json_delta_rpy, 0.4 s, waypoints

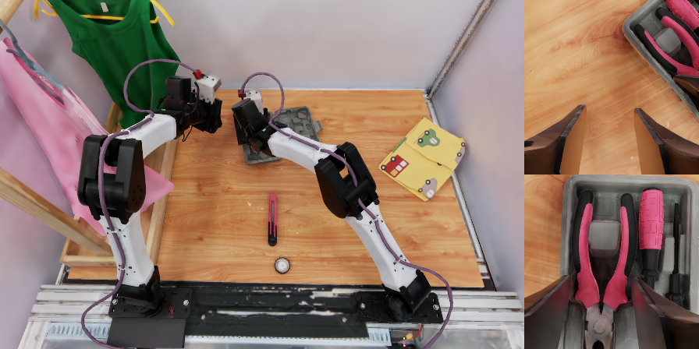R 517 71 45, 78 17 -60, 22 -98 1, 53. L 521 187 104, 70 -40 -59, -49 -87 1, 41. Camera -118 11 854, 51 3 -86, 2 -100 -2

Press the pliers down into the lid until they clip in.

{"right": {"position": {"x": -0.6, "y": 0.5, "z": 20.3}, "rotation": {"roll": 1.0, "pitch": -1.4, "yaw": 0.1}}, "left": {"position": {"x": 0.1, "y": 0.1, "z": 0.2}, "rotation": {"roll": 0.2, "pitch": 0.6, "yaw": -0.1}, "grip": 0.47}}
